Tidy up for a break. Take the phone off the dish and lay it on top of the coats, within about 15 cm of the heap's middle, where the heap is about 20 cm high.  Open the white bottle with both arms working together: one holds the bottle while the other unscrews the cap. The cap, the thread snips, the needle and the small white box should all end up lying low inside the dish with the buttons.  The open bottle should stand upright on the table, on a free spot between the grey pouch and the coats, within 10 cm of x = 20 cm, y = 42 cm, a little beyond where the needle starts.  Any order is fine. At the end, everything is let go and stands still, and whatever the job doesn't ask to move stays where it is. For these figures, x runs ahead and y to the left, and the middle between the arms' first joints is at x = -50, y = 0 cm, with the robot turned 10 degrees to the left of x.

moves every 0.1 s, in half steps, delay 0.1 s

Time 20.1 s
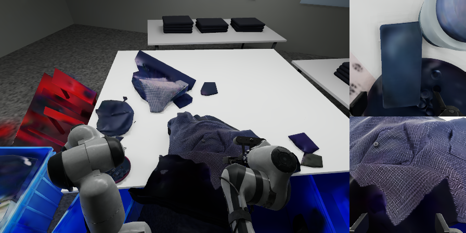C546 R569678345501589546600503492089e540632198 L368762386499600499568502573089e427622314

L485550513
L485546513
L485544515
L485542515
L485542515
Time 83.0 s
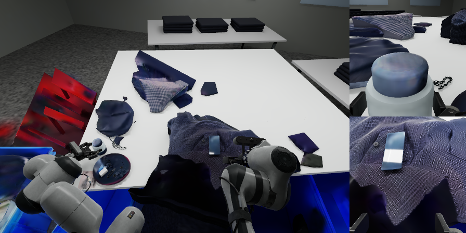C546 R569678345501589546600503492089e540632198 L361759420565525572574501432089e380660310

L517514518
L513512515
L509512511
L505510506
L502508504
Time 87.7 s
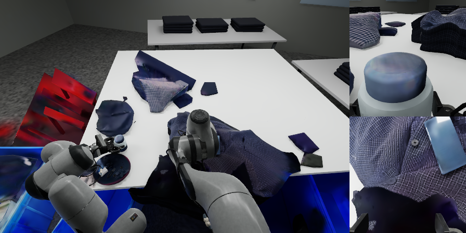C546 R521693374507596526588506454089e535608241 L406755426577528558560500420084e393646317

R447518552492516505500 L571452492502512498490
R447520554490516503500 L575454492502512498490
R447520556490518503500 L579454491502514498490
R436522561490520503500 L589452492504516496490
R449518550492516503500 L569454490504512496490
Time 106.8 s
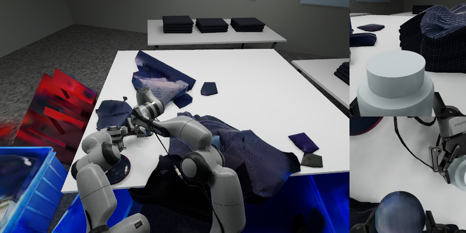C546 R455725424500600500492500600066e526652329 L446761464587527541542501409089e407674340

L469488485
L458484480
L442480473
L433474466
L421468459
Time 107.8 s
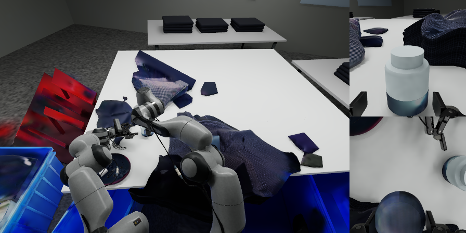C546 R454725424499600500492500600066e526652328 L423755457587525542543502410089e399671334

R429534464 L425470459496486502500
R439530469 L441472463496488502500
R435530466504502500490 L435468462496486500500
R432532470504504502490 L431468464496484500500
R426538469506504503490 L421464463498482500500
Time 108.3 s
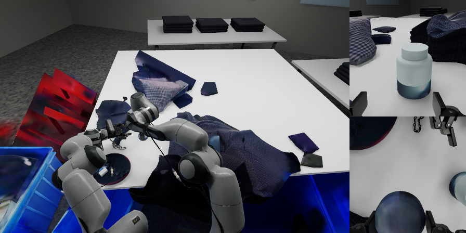C546 R443731418497600500490499600066e523652328 L410753453584526547549502413089e394668330

R444532477504504500490 L438468471498484498500
R440534477504504500490 L434464470498482498500
R434538476506504501490 L432464472498480496500
R424544473506504501490 L422460471498478496500
R437540480506504501490 L438464475498482496500
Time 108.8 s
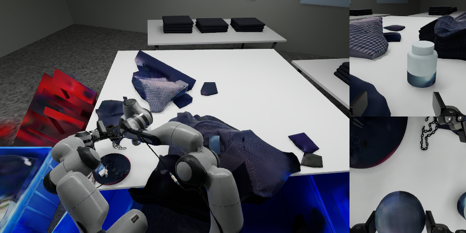C546 R431736411495600502490498600066e520653326 L396750449580527554555502417089e391664325

R433542482506504501490 L434464472498482496500
R429546482506504503490 L430462472498480496500
R420550479506504503490 L420460471498478496500
R435544486506504501490 L438464473499482494500
R431546486508504501490 L436462472499480494500
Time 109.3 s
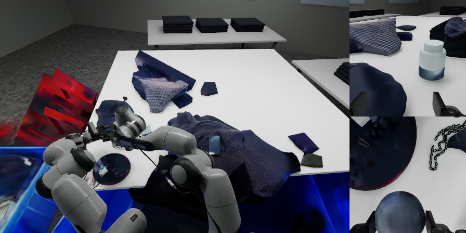C546 R420742404493600503490497599066e515655325 L382746446575527560562503422089e387662321

R427546488508504501490 L432460472499480494500
R419550485510504501490 L422458471499478494500
R432542494508504501490 L438462475497480494500
R434554498508504501490 L434462474497480494500
R436564500508504501490 L430460476497480494500
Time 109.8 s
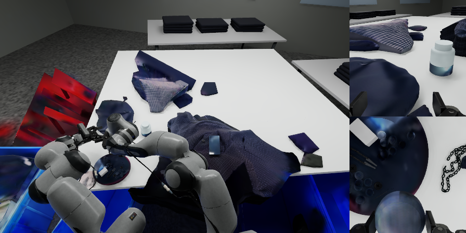C546 R409748397491600504491496599066e509659324 L369743442569527567568503427089e385660317

R434576500510504501490 L420458473499478494500
R446566503510504499490 L436462478499480494500
R453568508508504499490 L459468486499484492500
R465566513508504499490 L480476494499488492500
R470564517508504499490 L494480497499492492500
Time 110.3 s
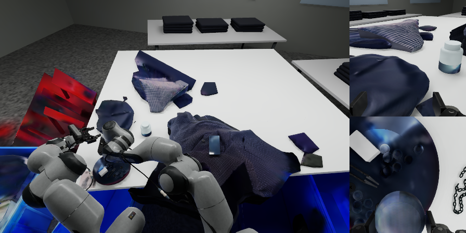C546 R401759394490599504491495599066e504666323 L359740439565527571573503432089e383659314

R474560518508504499490 L498480500499492494500
R477554516508504497490 L498480498499492494500
R477546514508504497490 L498480498499492494500
R477538514508504497490 L500484496496494496500
R481530514508504497490 L501490494
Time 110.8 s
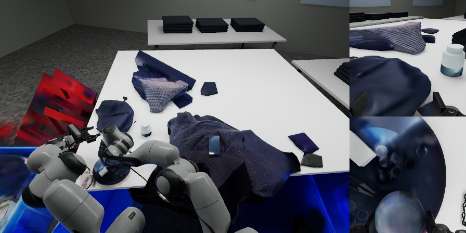C546 R399766394490599504491495599066e501671323 L358738440564525573575502434089e383658314

R482530517508504497490 L503496494
R486530517508504497490
R488534517508504497490 L502504500
R488536517508502497490 L500506504
R487530515508502497490 L497506506
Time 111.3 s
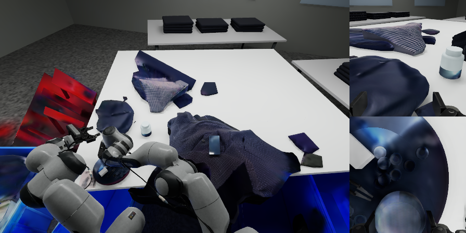C546 R399769394490599504491495600066e500673322 L359737438564526573575500434089e384655313

R487526515508502499490 L497504506
R487520515508502499490 L495504506
R489518515508502497490 L496502504
R489516515508502497490 L496502504
R489516513508502497490 L498500504
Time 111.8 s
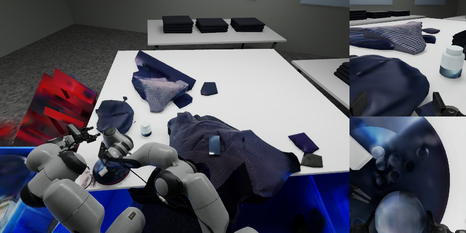C546 R399770394490599505491494599066e499675322 L359738439563527573575500434089e384655314

R489514513506502497490
R491506513
R497496516
R501494514
R505496510
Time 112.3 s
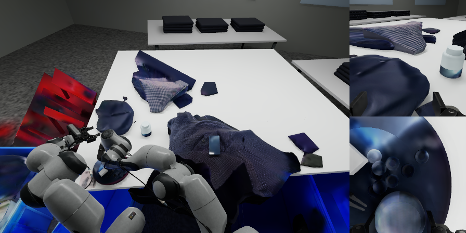C546 R397772395491599508492491599066e497678321 L359738439563527573576500434089e384655314

R506496505
R504496498
R502496496
R500496496
R500496496
R500496496
R500496496
R500496496
R500496496
R500496496
R500496496
R500496496
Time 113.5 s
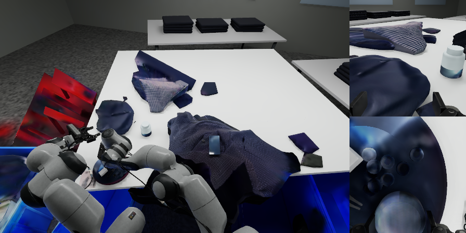C546 R397772396491599508492491599066e497679321 L358738439563527573576500434089e384656314

R502496498
R502496498
R504496500
R504498500
hold
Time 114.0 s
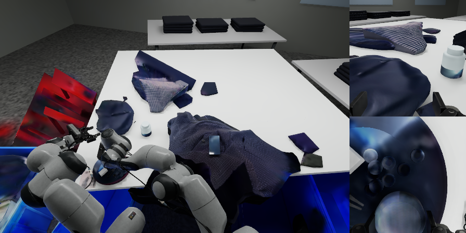C546 R397772396491599508492491599066e497679321 L358738439563527573576500434089e384656314

hold
R504502498
hold
hold
hold
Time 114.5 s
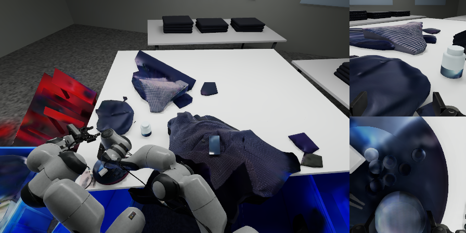C546 R397772395492599508492492599066e497678321 L358738439563527573576500434089e384656314

hold
hold
R496500500
R496500500
R496500500
R496500500500500502515
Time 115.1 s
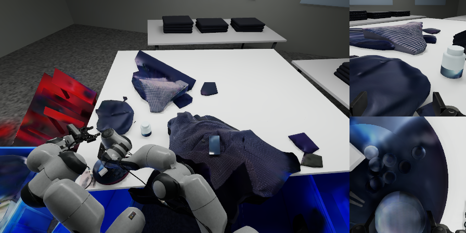C546 R398772396492599508492492599066e498678321 L358738439563527573576500434089e384656314

R496500500500500502515
R496500500500502502516
R498500500500502502510
hold
hold
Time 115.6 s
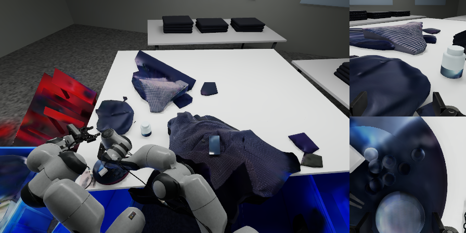C546 R397772396491599508492491599082e498678321 L358738439563527573576500434089e384656314

hold
hold
hold
hold
hold
R498472498
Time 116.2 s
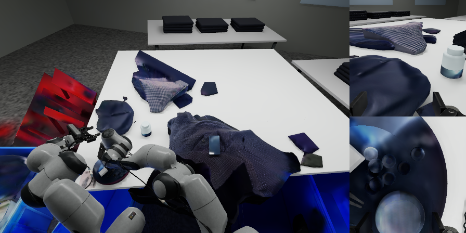C546 R397772396491599508492491599082e498676321 L358738439563527573576500434089e384656314

R498444500
R513406487
R528380474
R556374451
R580376433497498494500
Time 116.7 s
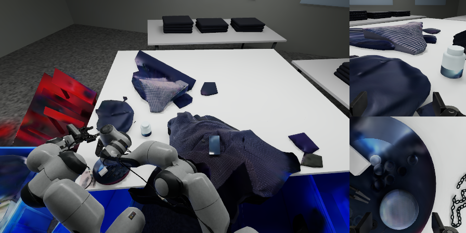C546 R397756395488599509493490599082e503666321 L358737439563527573576500435089e384656314

R595386420499498494500
R602392415
R578430437
R552462458
R522488480
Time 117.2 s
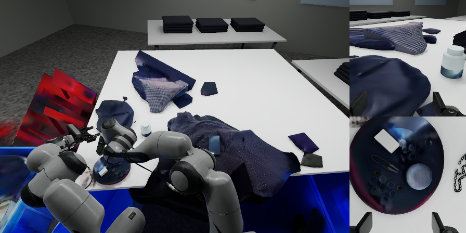C546 R412738383492599508493491599082e515643318 L358737439563526573576500435089e384656314

R499498492
R486500499
R484494505
R485492507
R487492507
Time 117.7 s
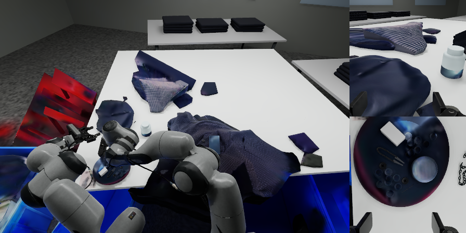C546 R413739382492599508492491599082e518639316 L358737439563526573576500435089e384656314

R490494505
R492496505
R494498501
R496502502
R496504500
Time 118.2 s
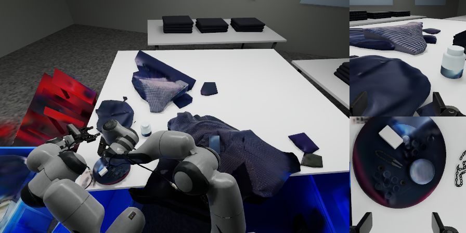C546 R412737382490599509493490599082e518639316 L358737439563526573576500435089e384656314

R498506500
R498506500
R498506500
R498504500
hold
hold
